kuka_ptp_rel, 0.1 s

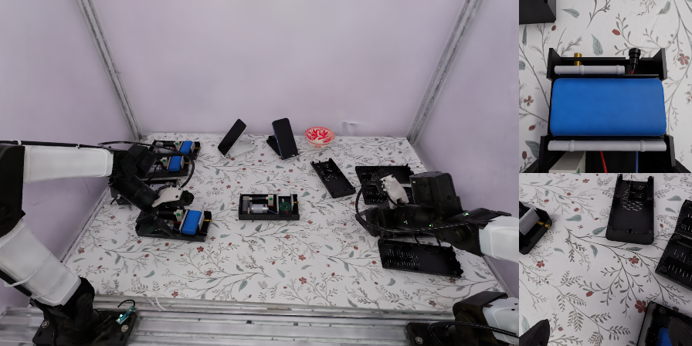R joints 22 60 24 -5 -5 -3, 277 -272 97, 67 36 -65, 46 -89 -1, 93. L joints -11 91 53 -47 33 79, 248 256 66, -3 -55 -83, -100 4 1, 84. Camera -186 2 643, 74 4 -67, 4 -100 -1

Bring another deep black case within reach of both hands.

R: PTP_REL {A1 0.76, A2 0.50, A3 0.14, A4 0.31, A5 -0.61, A6 -0.58}
R: GRIP(94.0)
L: PTP_REL {A1 -2.03, A2 -0.47, A3 -0.49, A4 1.66, A5 -0.42, A6 -2.47}
L: GRIP(70.9)
